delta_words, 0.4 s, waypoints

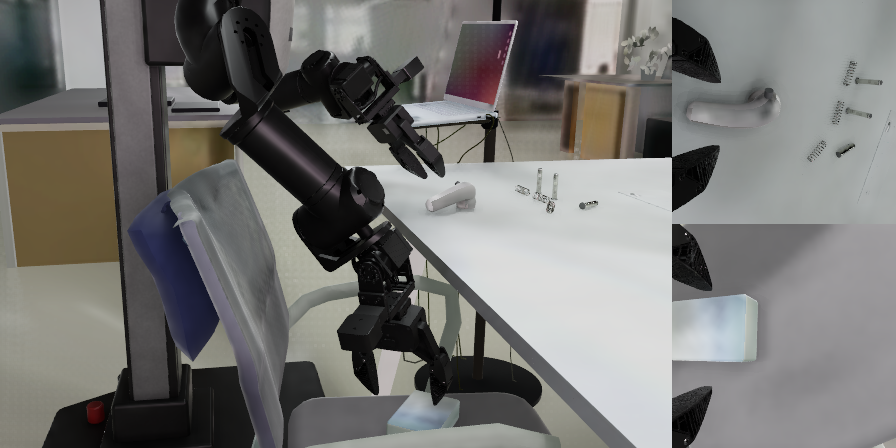R 108 535 1004, 16 97 16, -88 7 46, 92. L 196 257 1428, 65 75 11, 39 -20 -90, 63. Camera 333, 0 24 97, 100 0 0

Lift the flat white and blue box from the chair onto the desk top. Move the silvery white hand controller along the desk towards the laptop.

R right 23 down 44 away 17 tipaway 0 L right 37 down 39 away 4 tipaway 0 open 1
